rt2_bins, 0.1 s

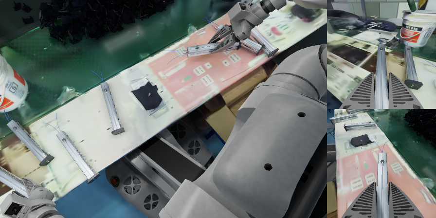R 131 -477 95, 39 48 -79, 77 -63 0, 35. L 297 412 80, 81 19 -56, 22 -97 0, 39. Base. Camera -76 102 834, 23 -28 -93, -76 -65 0

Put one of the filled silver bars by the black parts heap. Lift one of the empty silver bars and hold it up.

0 136 134 129 128 129 128 255 128 128 128 128 128 128 255 128 128 128
